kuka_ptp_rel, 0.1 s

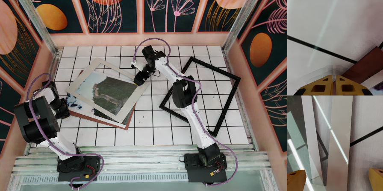R joints 28 154 141 -60 -24 -31, 488 11 20, 6 49 -87, 88 -44 -19, 73. L joints 23 96 53 -45 1 -91, 257 412 18, 3 0 -100, 91 41 3, 0. Camera -165 1 948, 50 -1 -87, -2 -100 0

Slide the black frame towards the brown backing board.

R: PTP_REL {A1 -0.08, A2 -0.45, A3 -1.00, A4 0.77, A5 -0.18, A6 0.15}
R: GRIP(72.5)
L: PTP_REL {A1 -0.11, A2 -0.22, A3 -0.22, A4 0.28, A5 -0.14, A6 -0.11}
